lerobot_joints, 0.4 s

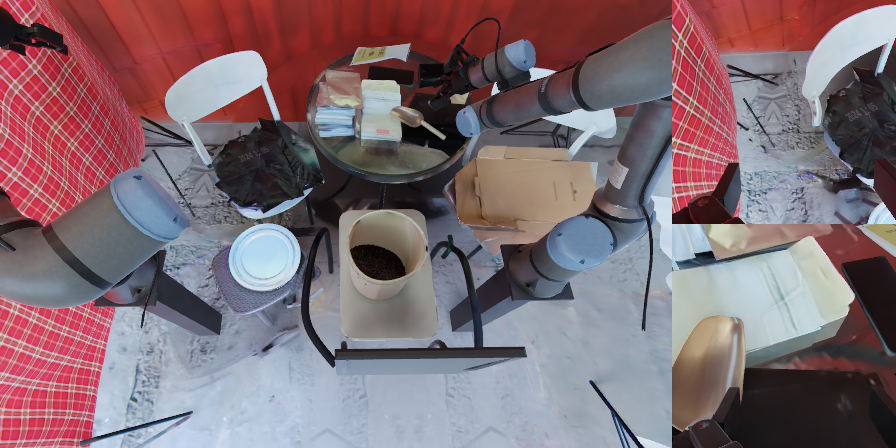R joints -62 -112 -123 2 112 -31, 554 -306 110, 31 59 -75, 90 -43 4, 85. L joints -46 -54 -110 -84 70 41, 380 615 439, 49 -1 -87, -2 -100 0, 87. Camera -317 -15 1004, 43 0 -90, -1 -100 -1
{"right_j1.pos": -62.4, "right_j2.pos": -112.2, "right_j3.pos": -123.3, "right_j4.pos": 2.0, "right_j5.pos": 112.3, "right_j6.pos": -31.2, "right_grip.pos": 97, "left_j1.pos": -45.7, "left_j2.pos": -54.0, "left_j3.pos": -109.7, "left_j4.pos": -84.5, "left_j5.pos": 69.6, "left_j6.pos": 40.6, "left_grip.pos": 99}

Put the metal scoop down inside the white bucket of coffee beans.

{"right_j1.pos": -60.5, "right_j2.pos": -103.6, "right_j3.pos": -141.1, "right_j4.pos": 15.8, "right_j5.pos": 111.1, "right_j6.pos": -24.1, "right_grip.pos": 96, "left_j1.pos": -45.7, "left_j2.pos": -54.0, "left_j3.pos": -109.7, "left_j4.pos": -84.5, "left_j5.pos": 69.6, "left_j6.pos": 40.6, "left_grip.pos": 100}
